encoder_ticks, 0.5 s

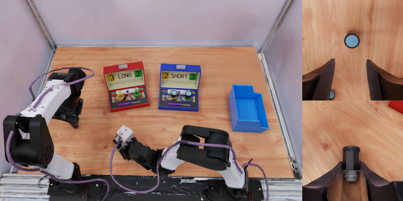R joints 77 119 45 53 25 9, 172 145 24, 60 74 -31, 78 -63 1, 27. L joints -4 87 64 -69 -26 -94, 252 333 102, 0 43 -90, 100 1 0, 50. Camera -184 -10 942, 53 3 -85, 3 -100 -2
2924,3399,2562,2647,2333,2152,27,2002,3033,2774,1259,1754,973,50

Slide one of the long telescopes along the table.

2928,3376,2556,2614,2342,2153,50,1993,3036,2776,1259,1748,969,50
